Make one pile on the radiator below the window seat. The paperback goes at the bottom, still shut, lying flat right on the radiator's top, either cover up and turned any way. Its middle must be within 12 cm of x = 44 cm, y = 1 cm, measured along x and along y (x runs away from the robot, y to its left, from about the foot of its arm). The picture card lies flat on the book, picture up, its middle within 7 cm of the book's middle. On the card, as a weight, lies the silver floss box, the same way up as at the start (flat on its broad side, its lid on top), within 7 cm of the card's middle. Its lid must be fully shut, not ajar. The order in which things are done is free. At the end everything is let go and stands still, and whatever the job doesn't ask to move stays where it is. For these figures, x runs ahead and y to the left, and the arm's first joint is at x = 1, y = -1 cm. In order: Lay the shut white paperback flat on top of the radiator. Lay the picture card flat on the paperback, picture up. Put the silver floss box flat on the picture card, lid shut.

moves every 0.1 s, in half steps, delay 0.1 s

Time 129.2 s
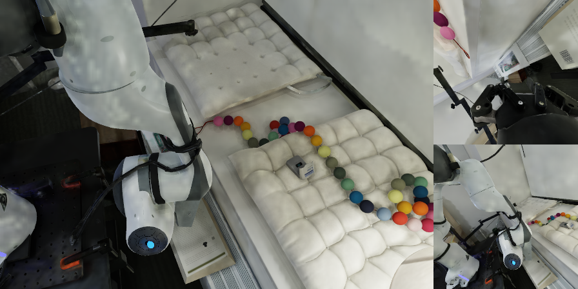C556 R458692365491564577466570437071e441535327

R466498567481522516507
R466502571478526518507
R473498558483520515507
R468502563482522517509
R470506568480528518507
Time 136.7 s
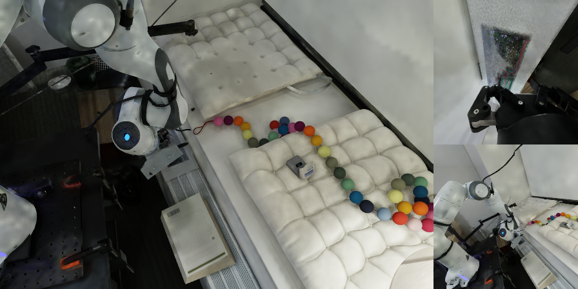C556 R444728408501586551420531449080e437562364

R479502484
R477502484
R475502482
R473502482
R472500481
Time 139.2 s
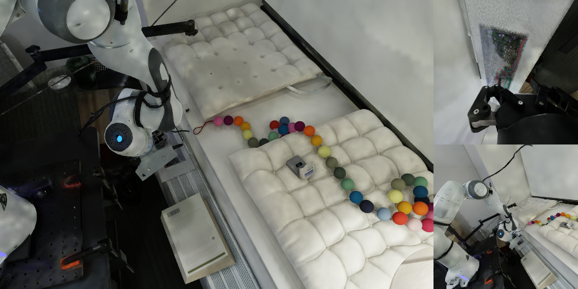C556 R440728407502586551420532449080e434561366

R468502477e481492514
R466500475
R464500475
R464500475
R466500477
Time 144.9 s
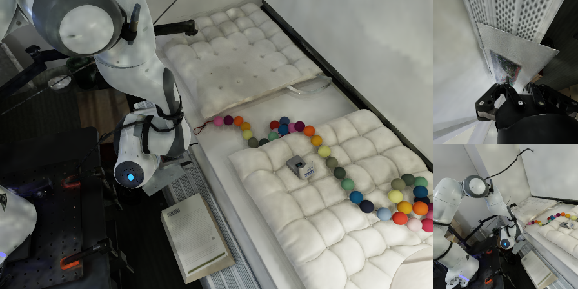C556 R446719401498571570417538459037e442556354

R490422495500500502463
R491404491500500500468
R489392489500500498473
R485376487501500494479
R481366484501500492484
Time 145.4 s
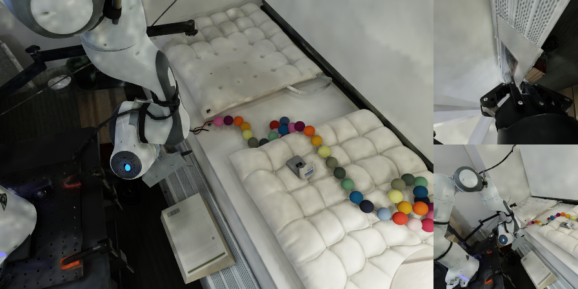C556 R448705404500569573419542460010e438546351

R476396478498502496491
R476430476
R482456480
R487472485
R491478489
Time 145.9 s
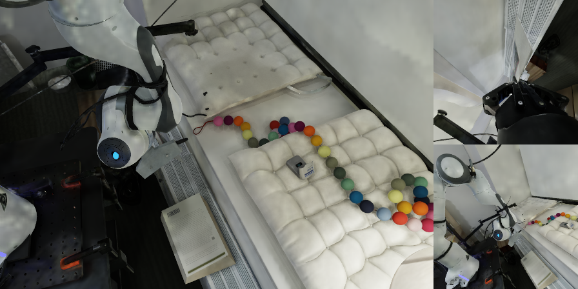C556 R446695403502569572420544460003e432535347

R493478491
R495478492
R499480494
R500486496
R500494500
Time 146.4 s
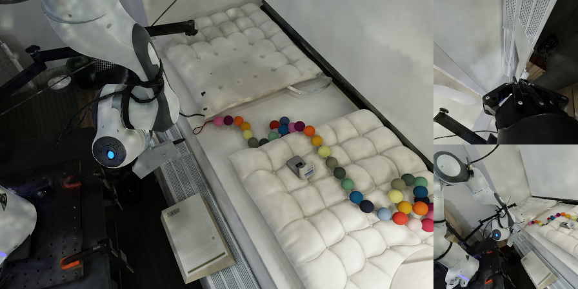C556 R445692401502569572419544461003e431533345

hold
R500504502
R500506502
R500506502
R500506502
R500506502
R500506502
R500506502
R500506502
R512500477502492498497
R522494452502484496497
R533486425508482497497
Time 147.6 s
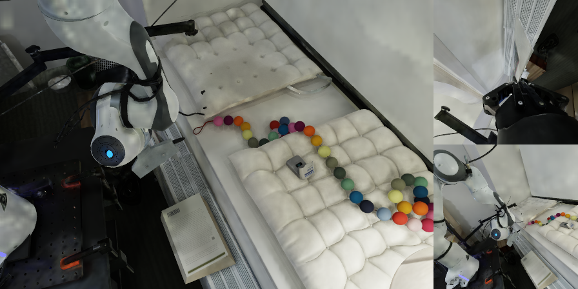C556 R445691400501569572420544459003e431532344

R540476409514486497497
R538466405520490498497
R522466432518494500497
R514462435520496500497
R512456437524496498497
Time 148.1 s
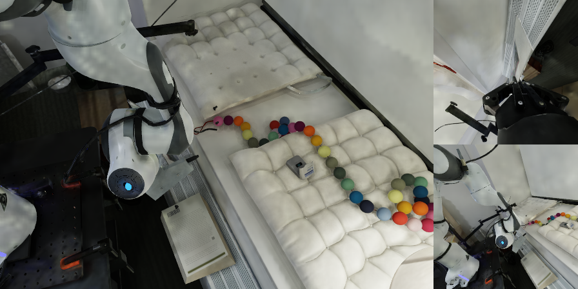C556 R454690384497565576423547456003e436532334

R514452427526494498497
R511456439522496498497
R516456433524498498497
R514454431526498496497
R515454421528496496497
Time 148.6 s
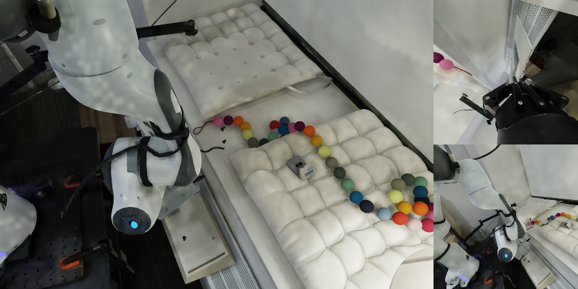C556 R457686372496557582424551461003e439532326

R512462435524498496497
R514468431524498496497
R516472429526496496497
R519474421531494495497
R516482435524496496497
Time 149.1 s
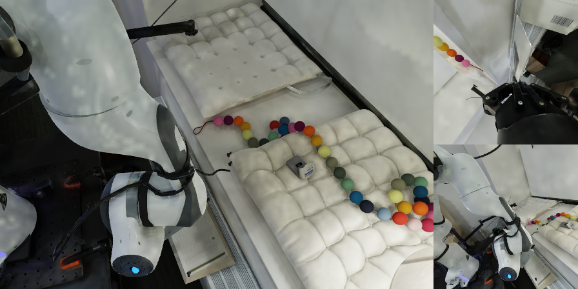C556 R461680358497546589424557468003e442534315

R516490429527496494497
R515494425529496492497
R515494415531496491497e541564423
R512498429525496490497e534556435
R511504425527496488497
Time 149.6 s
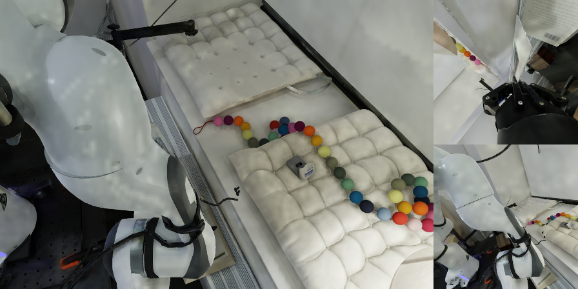C556 R466679343499534594426563476003e447540304

R511506423529496486497
R511508415531496485497
R506508428527496486497
R505516424527496484497
R503520422530496481497
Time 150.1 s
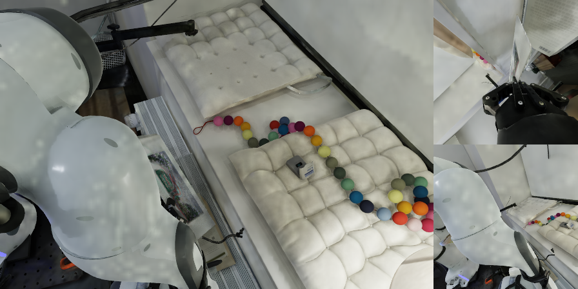C556 R470680330502522598431571486003e451551292

R505524414532496477497
R500520430526498482497
R498528426528498480497
R497530423528498476497
R499534418531500473497
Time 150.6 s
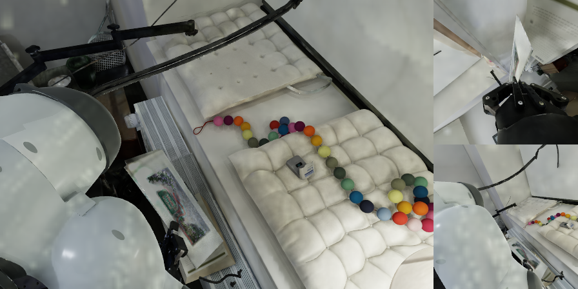C556 R472685318505510599439579495003e452564281

R500542414531502469497
R498548413531504467497
R495546421531504469497
R492550425529506464497
R490554425530508460497
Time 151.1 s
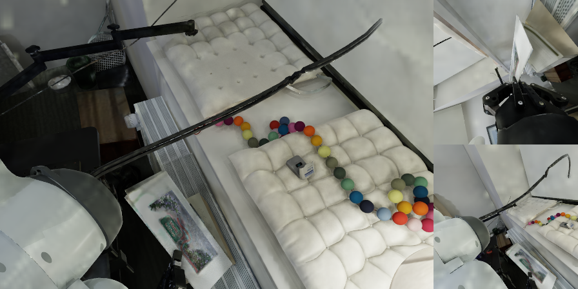C556 R475693302512495599456589510003e448585267

R489544441525506466497
R485548446521510464497
R480550452520514460497
R474550474512520455497e433598460
R470550493506526454497e441576465
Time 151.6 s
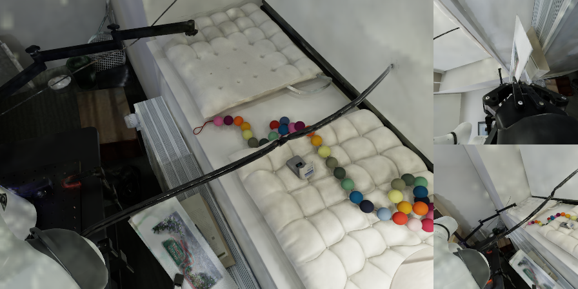C556 R476703292521484596478595521003e440603258

R459542529498530460497
R455540554487530465497
R463524555488522477497
R467512559486520481497
R471504556485520485497
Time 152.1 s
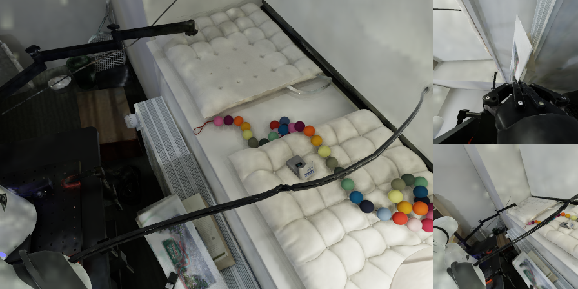C556 R471712298534482592502598518003e434609254

R474498546487518489497
R477500538489514491497e501466488
R479502530491510493497e497478490
R486500519494506495497
R489500511496504498497
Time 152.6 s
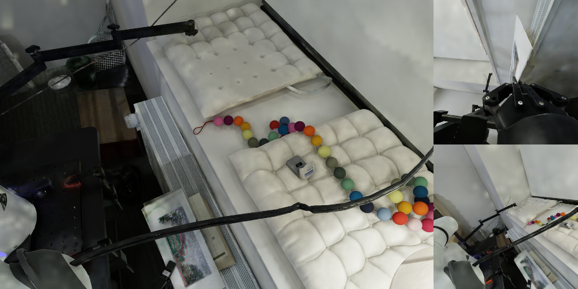C556 R469715305541486590509599511003e435607254

R492504505
R492506505
R492510505
R492514505
R490516505
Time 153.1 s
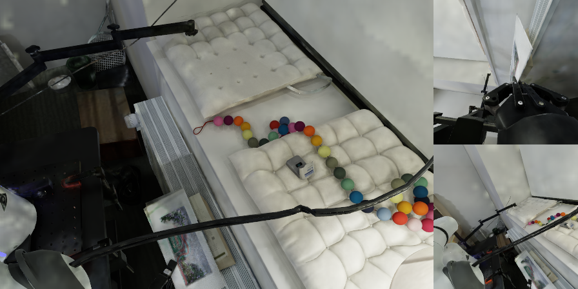C556 R470716305541488590509599509003e435607254

R490514505
R488514505
R488510503502502498540e485514491
R488508503502502498540e485512491
R488508503502502500540
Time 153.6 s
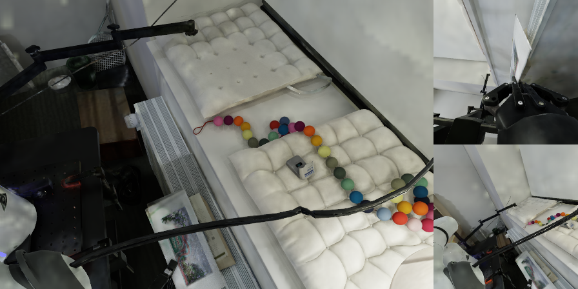C556 R471717305542488590510599509015e434608254

R486506503502500500539
R486504505502498500530
R488502503502498498521
R494500503500498498512
R498500502
